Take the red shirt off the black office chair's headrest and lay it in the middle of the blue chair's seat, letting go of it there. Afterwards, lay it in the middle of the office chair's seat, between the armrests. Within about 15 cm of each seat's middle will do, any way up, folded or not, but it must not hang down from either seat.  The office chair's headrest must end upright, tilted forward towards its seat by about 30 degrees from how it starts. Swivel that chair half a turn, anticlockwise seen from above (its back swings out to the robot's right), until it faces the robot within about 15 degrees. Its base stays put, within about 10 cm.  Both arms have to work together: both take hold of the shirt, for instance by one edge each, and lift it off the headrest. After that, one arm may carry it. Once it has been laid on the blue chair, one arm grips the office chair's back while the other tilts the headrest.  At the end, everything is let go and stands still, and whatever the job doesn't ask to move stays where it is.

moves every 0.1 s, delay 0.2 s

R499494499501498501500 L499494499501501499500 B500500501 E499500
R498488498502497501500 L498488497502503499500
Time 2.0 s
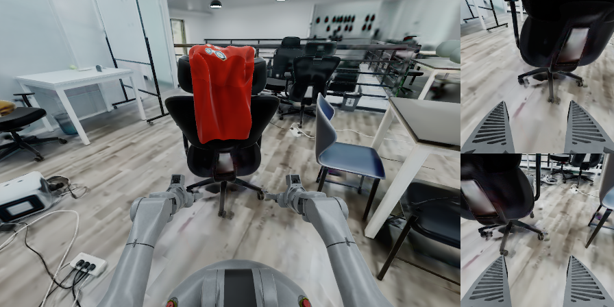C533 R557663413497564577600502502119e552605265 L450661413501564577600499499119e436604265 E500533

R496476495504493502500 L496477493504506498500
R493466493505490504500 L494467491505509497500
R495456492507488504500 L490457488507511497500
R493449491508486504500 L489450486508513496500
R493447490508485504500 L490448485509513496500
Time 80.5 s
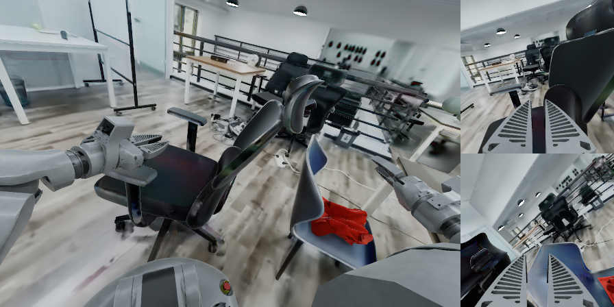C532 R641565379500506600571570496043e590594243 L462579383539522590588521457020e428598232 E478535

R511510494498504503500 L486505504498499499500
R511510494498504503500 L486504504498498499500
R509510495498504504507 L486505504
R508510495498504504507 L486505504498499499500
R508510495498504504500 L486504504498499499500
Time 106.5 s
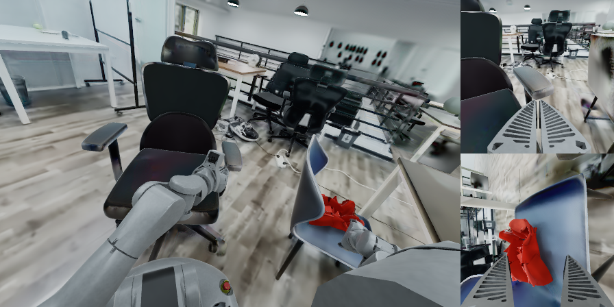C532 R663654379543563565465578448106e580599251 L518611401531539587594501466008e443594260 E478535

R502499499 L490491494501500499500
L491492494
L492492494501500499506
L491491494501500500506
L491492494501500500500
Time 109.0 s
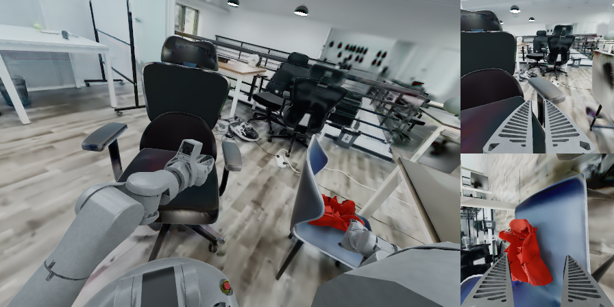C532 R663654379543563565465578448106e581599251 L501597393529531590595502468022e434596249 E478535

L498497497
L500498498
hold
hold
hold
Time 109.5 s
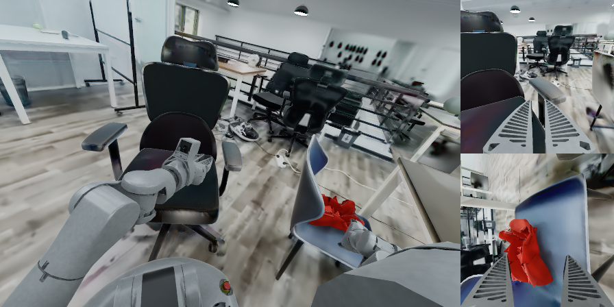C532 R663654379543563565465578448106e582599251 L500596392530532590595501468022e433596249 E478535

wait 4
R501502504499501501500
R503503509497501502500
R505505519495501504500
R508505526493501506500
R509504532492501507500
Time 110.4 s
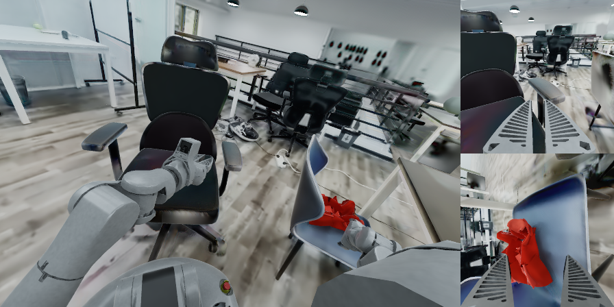C532 R665656383541568560461573444106e585598260 L500596392530532590595501468022e433596249 E478535

R511503535492501506500
R511503535492501506500
R510503533493500506500e521478552
R509504528496500504500e517480540
R514505520497501502500
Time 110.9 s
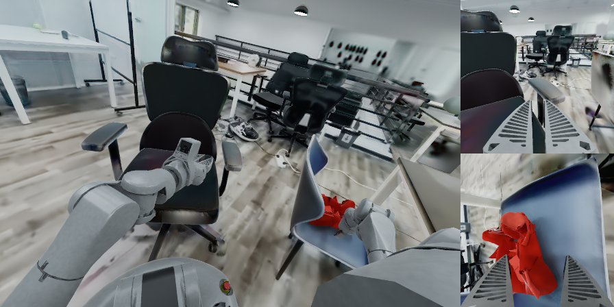C532 R668661397534580550454560435106e591593281 L500596392530532590595501468022e433596249 E478535

R511509517
R508510516
R506512513
R505511512
R503507510
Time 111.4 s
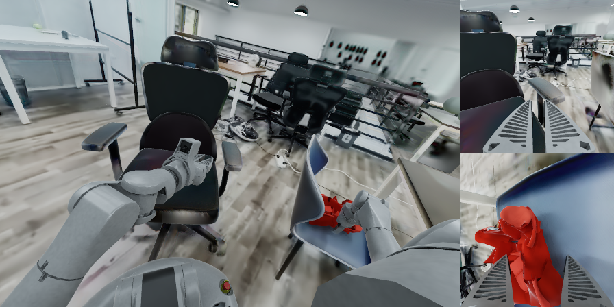C532 R673667404533582547452557433106e594587295 L500596392530532590595501468022e433596249 E478535

R502505508
R502505507e503493509
R502505506
R506502504
R502502505
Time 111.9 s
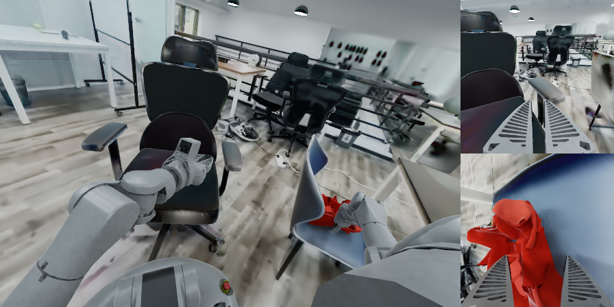C532 R675671407533582547452557433106e594583301 L500596392530532590595501468022e433596249 E478535

R500501504
R501501504
R501502504
R501502505
R500501504
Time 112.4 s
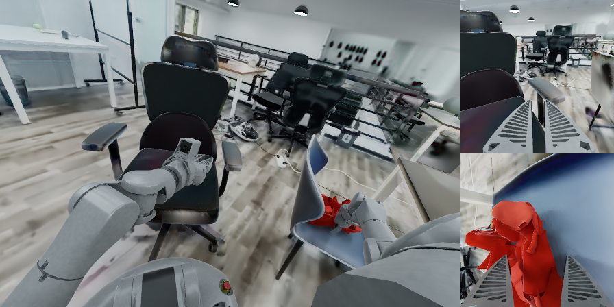C532 R676672408533582547452557434106e594581305 L500596392530532590595501468022e433596249 E478535

R499499503
hold
hold
hold
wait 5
R500501499500500500460
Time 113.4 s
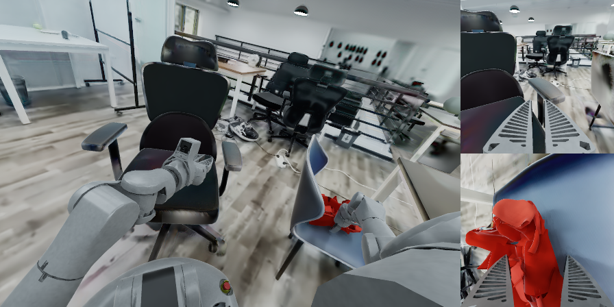C532 R676672409533582547452557434106e594580306 L500596392530532590595501468022e433596249 E478535

R500501499500500500460
R500501499500500500460
R501501499500500500460
R501501499500500500460
R501500499500500500460
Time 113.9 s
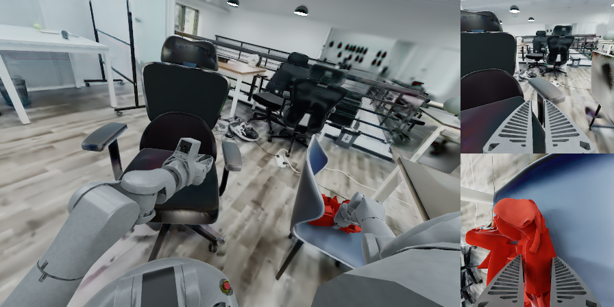C532 R676672410533582547452558434048e594580306 L500596392530532590595501468022e433596249 E478535

R501499500500500500460
R500499500500500500460
hold
hold
hold
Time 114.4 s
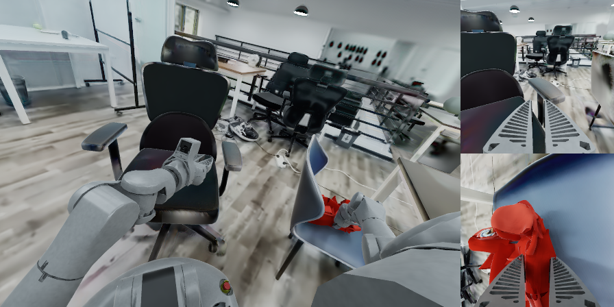C532 R676672409533582548453558433048e594580306 L500596392530532590595501468022e433596249 E478535

hold
R500497499
R500493499501500499490
R499486498502499497490
R497481496501498497490
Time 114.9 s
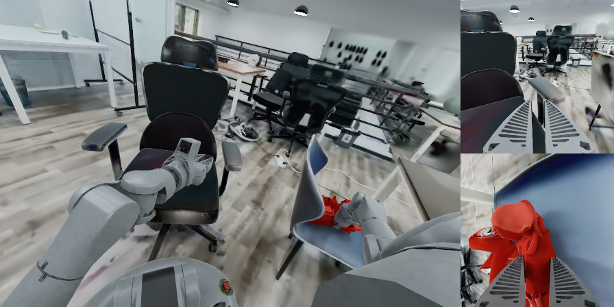C532 R676670410533581548453558434048e595582303 L500596392530532590595501468022e433596249 E478535

R496474494502497495490
R495468493503496493490
R494465489502493490490
R494461488502491487490
R493459487502490485490
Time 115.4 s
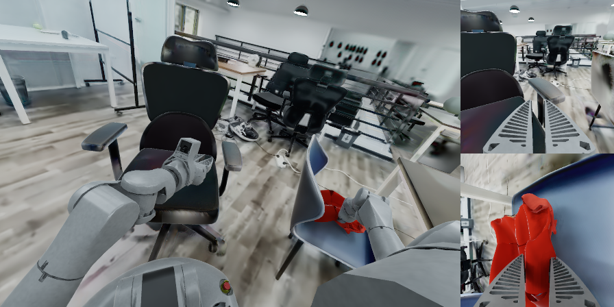C532 R674654408538575555464566435048e598587287 L500596392530532590595501468022e433596249 E478535

R492458486502490485490
R492458486503490485490
R492458487503490485490
R495476492501493491490
R497495497500497497490
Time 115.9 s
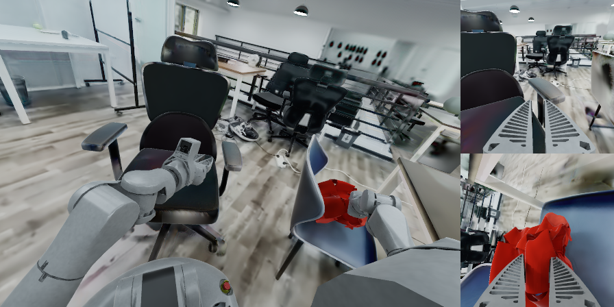C532 R671631402545560566494576436048e603589268 L500596392530532590595501468022e433596249 E478535

hold
hold
hold
hold
hold
hold
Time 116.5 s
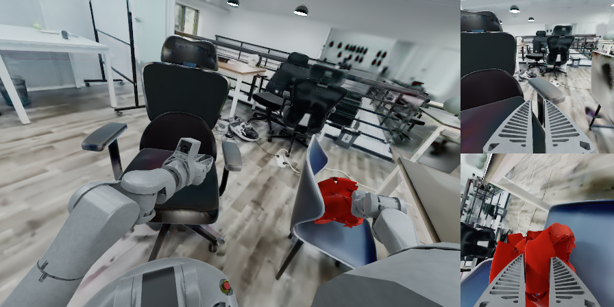C532 R670629402545559567497576435048e605588263 L500596392530532590595501468022e433596248 E478535

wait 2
R500495499500499498490 L496497499501500500500
R500490498500498496490 L492494497
R500478495501497492490 L484487493502499499509
R500467492502496489490 L478482490503499498509
R500460489502495486490 L471478486504499498513
R500456488502494483490 L468475484504499499509
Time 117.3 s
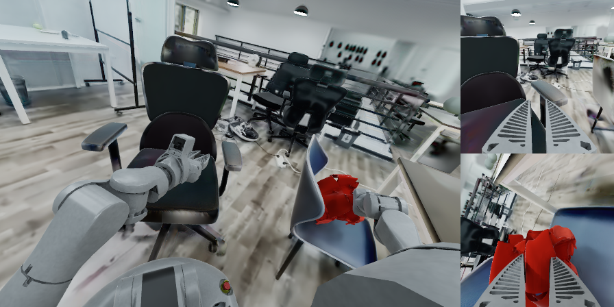C532 R669621400548552571509577437048e606587258 L494590390529528591595501469030e430596245 E478535

R500454487502493482490 L467473484504499499513
R500454487502493483490 L467474484504499499510
R499455487501493483490 L468475484504499499513
R498455488501493483490 L468475484504499498509
R498456488501493483490 L468475484504499498513
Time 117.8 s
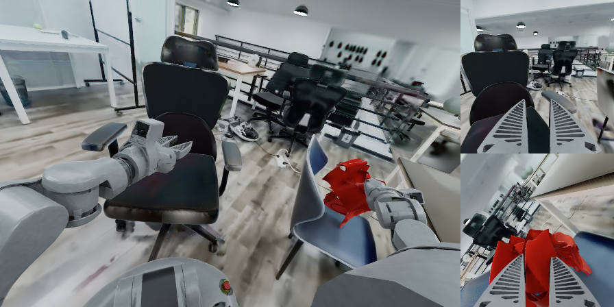C532 R669593395552531580543571445048e611580243 L474573382527519594596501472051e422595233 E478535

R498456488502493482490 L468474484504499499510
R494455490503494483490e499491479 L469473484504499499513
R490455492503494485490e497493482 L468474484504499498509
R483452496504494487490 L468474485504499498513
R479452498505494487490 L468474485504499499510
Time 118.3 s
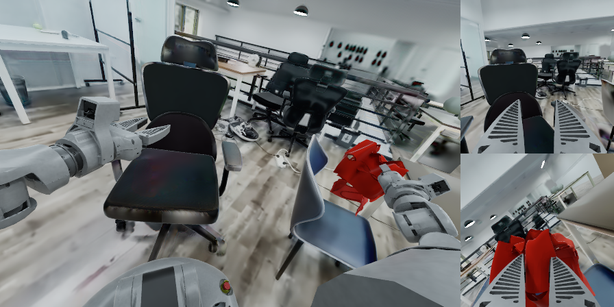C532 R665571391548512587567559454048e613574233 L457559374526511596597501474067e419594225 E478535

R475451500507494487490 L469474485504499499513
R475449500507495488490 L468474485504498498509
R475447501507495488490 L468473486504498498513
R474447502507494488490e498502501 L468473486504499498510
R473447502507494488490e498504504 L467472486505499498513
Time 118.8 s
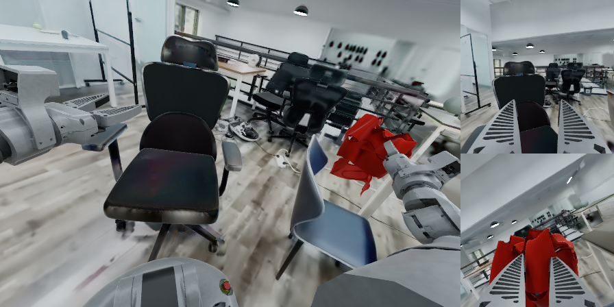C532 R653547390539492592583546468048e613571229 L440545366523503597597501477087e417593218 E478535

R473448502508495488490 L467472487505499498509
R476453502507495489490 L470475489504499498511
R479456502506495491490 L473478490503499499508
R485469501504497494490 L481485494502499499506e492495496
R489481501503498496490 L488491497e493495495
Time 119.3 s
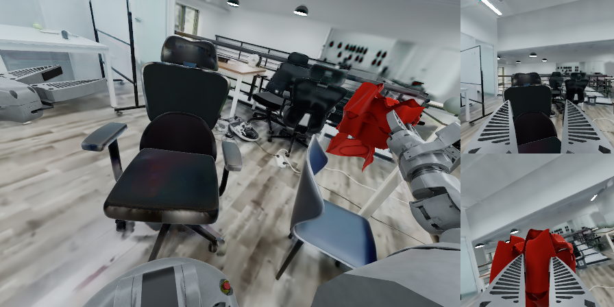C532 R640523391527475593593531482048e614571230 L424530359521494598598500479104e416592216 E478535

R495490501502499498490 L492497499
R500493500 L496500500
R502495499 L498501501
R502496499 L498501501
R502496499
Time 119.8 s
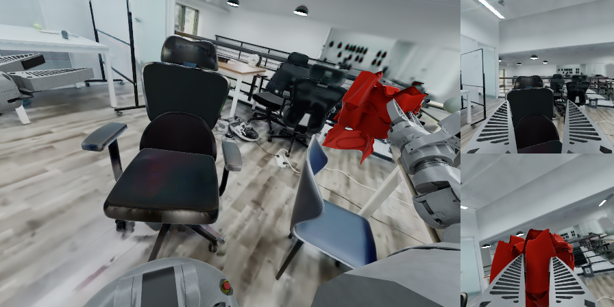C532 R637519392524472593595528484048e615570231 L421528358520493598598500480106e414590216 E478535

R502496499
R501497500
R501498500
hold
hold
hold
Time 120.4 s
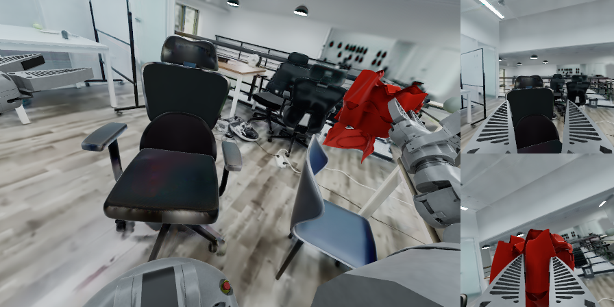C532 R637518391524471593595528484048e616570232 L421528358520493598598500480106e414590216 E478535

hold
R497500502
R494501504
R481503511500497500490
R470504517500495500490
R476503514500496499490
R477502513500497499490
R472504517500496500490
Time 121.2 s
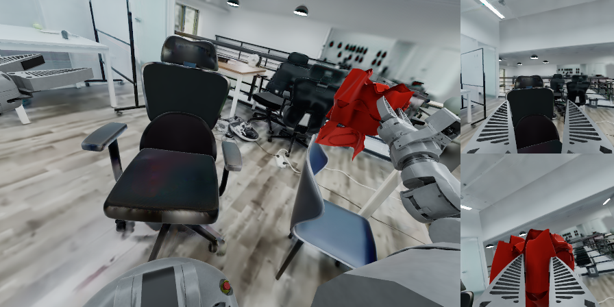C532 R628519397520471594595528488048e617571237 L421528358520493598598500480106e414590216 E478535

R468503518500495500490
R469502518500495500490
R469503519500495500490e498510521
R470503518500496500490e497511521
R469503517500496500490
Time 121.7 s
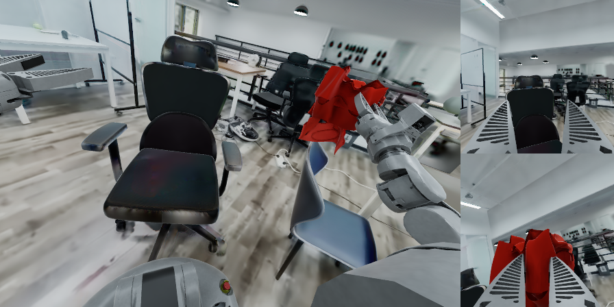C532 R614521405513471595596528496047e618573244 L421528358520493598598500480106e414590216 E478535

R467504517500495500490
R469504516500495500490
R469505513499496500490
R466507510498496500490
R465508508498495500490
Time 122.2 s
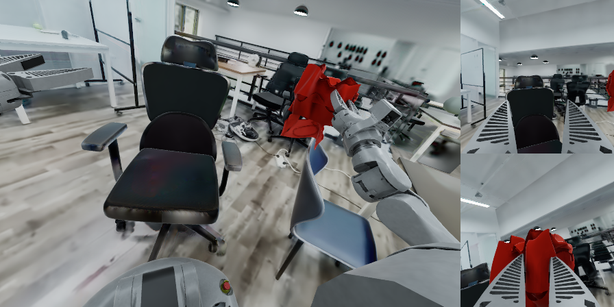C532 R599524412506472596596529502047e617576253 L421528358520493598598500480106e414590216 E478535

R465509506498495500490e496506510
R465510505497495500490e495507510
R466509505497495501490
R466510505497495501490
R464511505497495501490
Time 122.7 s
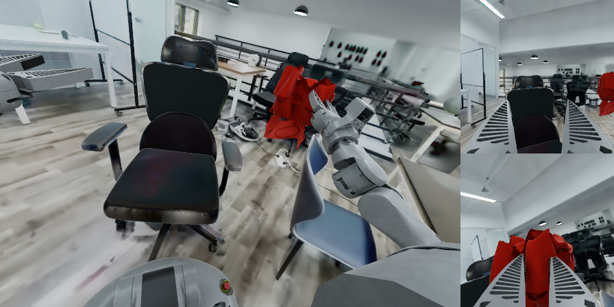C532 R581529415498477597595530509047e616577258 L421528358520493598598500480106e414590216 E478535

R465511505497495501490
R465510505497495501490
R464510505497495500490
R465509505498495500490
R465509505497495501490e493507515
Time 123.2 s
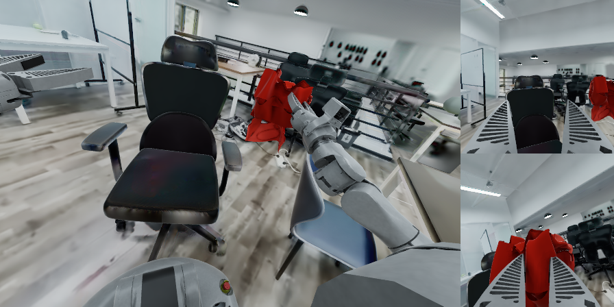C532 R564535417491482598593532515047e615578265 L421528358520493598598500480106e414590216 E478535

R466509505497495501490e491508516
R467508504498495501490
R467509505498495501490
R466510506497496501490
R467508505497496501490
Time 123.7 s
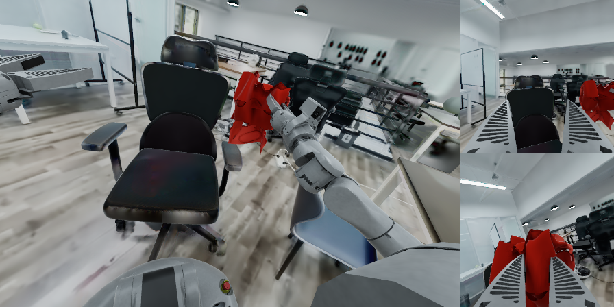C532 R547541419482487597591535522047e612581272 L421528358520493598598500480106e414590216 E478535

R468508505497495501490
R467512506496495501490
R469512505496496501490
R471513505495497502490e483511514
R471518505494497502490e480513513
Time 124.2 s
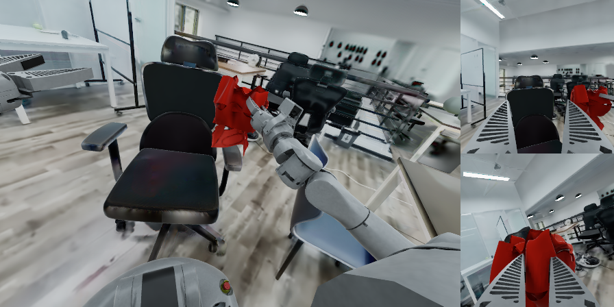C532 R530547421475493596589538526047e608583281 L421528358520493598598500480106e414590216 E478535

R473518504494497503490
R473519504493497503490
R472522504492497503490
R473520504492497503490
R473520504492498503490
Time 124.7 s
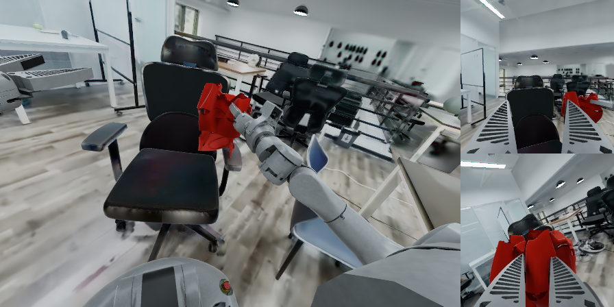C532 R516558423470504595585545525047e599587287 L421528358520493598598500480106e414590216 E478535

R471522504492497503490e473512510
R471520504493497503490e472512508
R470522503492497504490
R470522503492497504490
R472521504493497503490
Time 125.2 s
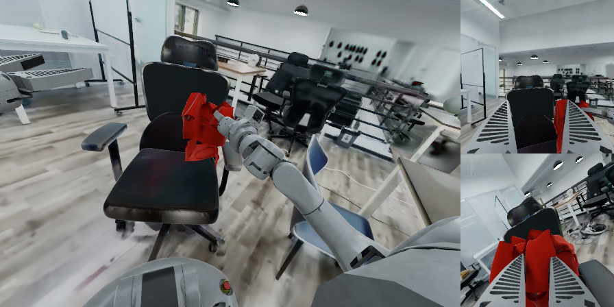C532 R503569424465516592582553522047e588591292 L421528358520493598598500480106e414590216 E478535

R472522503492497503490
R470523503492497503490
R470521503492497503490e472506506
R471521503492497503490e471505506
R470522502492497504490
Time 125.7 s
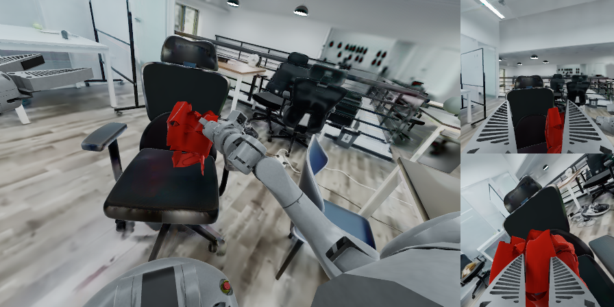C532 R489580426460526588578560518047e578593296 L421528358520493598598500480106e414590216 E478535

R470523502492497503490
R474525503490499504490
R478529504489501506490
R481526502491501506490
R486528503489503507490
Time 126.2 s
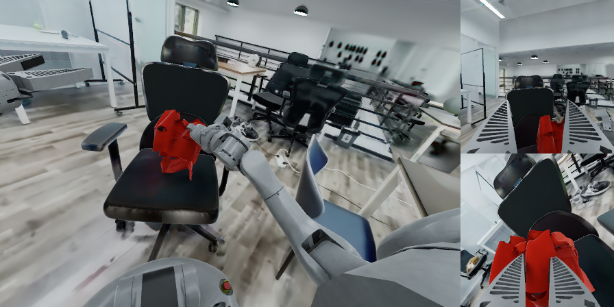C532 R477594429457538582573568507047e564595299 L421528358520493598598500480106e414590216 E478535

R489533504487505508490e469502497
R493524503490504506490e474502496
R491525501490504506490
R492532503487506507490
R494524502491505506490
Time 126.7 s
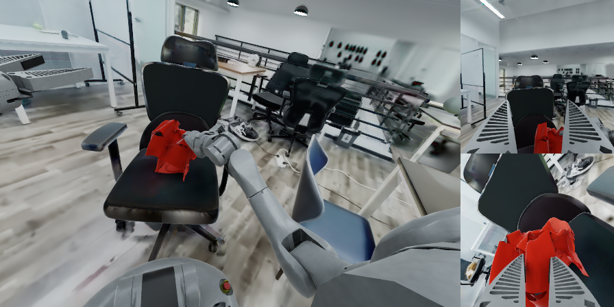C532 R474609431459549577564575487047e553595299 L421528358520493598598500480106e414590216 E478535

R494523503491505506490
R493531505488506508490
R494524503490505506490
R494524502492505505490
R494531503491506505490
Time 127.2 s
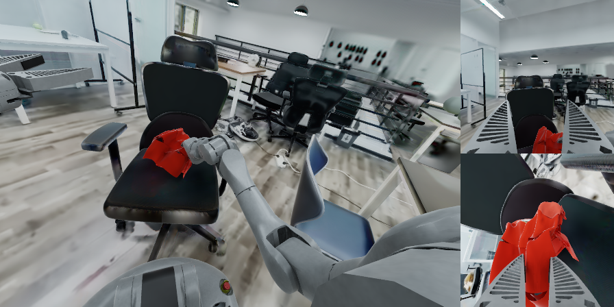C532 R473621433461557572555577468047e545593299 L421528358520493598598500480106e414590216 E478535

R494530503491505505490
R493528503492504505490
R494531503493505504490
R494529501494504503490e482493502
R494526502494504503490e483492503
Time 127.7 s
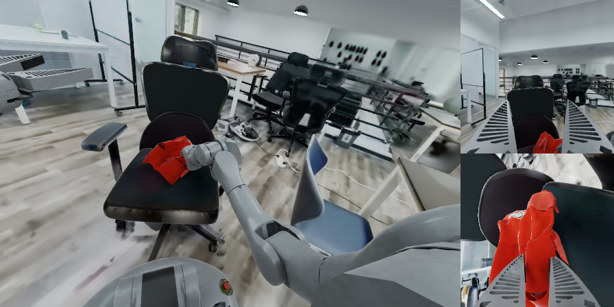C532 R472638436464566566545574450047e537590301 L421528358520493598598500480106e414590216 E478535

R491525500494503503490
R494521501496503503490
R495517501497502502490
R496510500
R496506501498501502490
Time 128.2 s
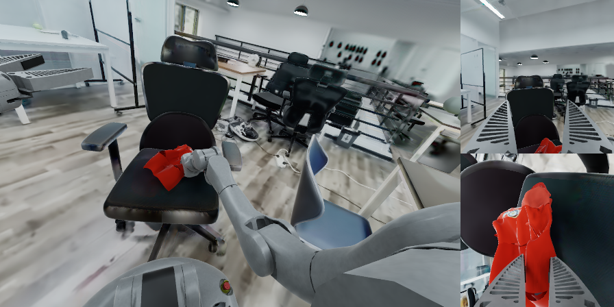C532 R471649436465570563540572442047e532587303 L421528358520493598598500480106e414590216 E478535

R496508501498502502490
R496509500
R497510498498501501490
R498512496
R499513495497500500490
